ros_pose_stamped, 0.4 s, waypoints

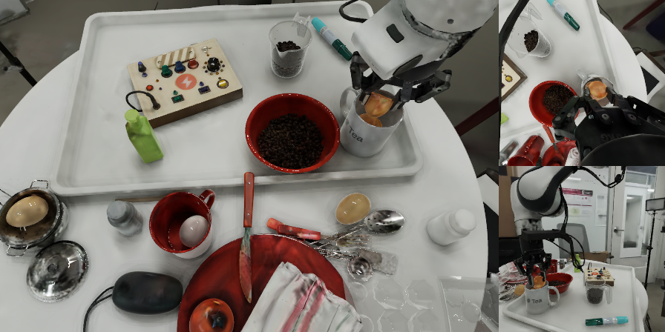R 659 178 114, -16 5 -98, 29 96 0, 43. Camera 994 -33 546, -45 0 -89, 1 100 0
pose: {position: {x: 0.6589, y: 0.1782, z: 0.1138}, orientation: {x: -0.147, y: -0.985, z: -0.014, w: 0.086}}
gripper: {position: 0.0432}

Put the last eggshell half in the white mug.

pose: {position: {x: 0.6664, y: 0.1782, z: 0.1080}, orientation: {x: -0.153, y: -0.985, z: -0.009, w: 0.074}}
gripper: {position: 0.0582}
